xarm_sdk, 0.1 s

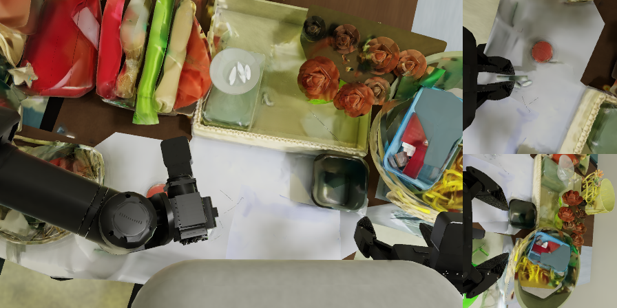R 272 -221 182, 57 10 -81, 16 -99 -1, 92. L 181 119 59, 0 -1 -100, 46 -89 1, 12. Camera 161 43 955, 19 5 -98, 27 -96 0
right.set_servo_cartesian([271.6, -221.5, 182.5, -179.3, -35.5, 8.5])
right.set_gripper_position(850)
left.set_servo_cartesian([181.2, 119.2, 58.7, 179.7, 0.1, 27.6])
left.set_gripper_position(110)

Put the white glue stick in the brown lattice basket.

left.set_servo_cartesian([181.8, 121.3, 61.1, 179.6, 0.1, 27.6])
left.set_gripper_position(0)
